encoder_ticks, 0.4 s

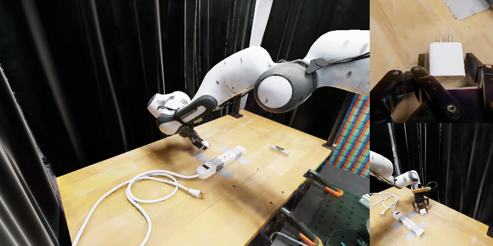R joints 9 82 3 -43 -37 93 -39, 662 -32 17, -32 -63 -71, -89 46 -1, 56. Camera 138 532 518, 68 -57 -45, -63 -77 3
2147,2984,2083,1564,1628,3103,1599,56

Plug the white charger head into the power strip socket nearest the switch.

2148,3001,2084,1593,1630,3089,1589,2
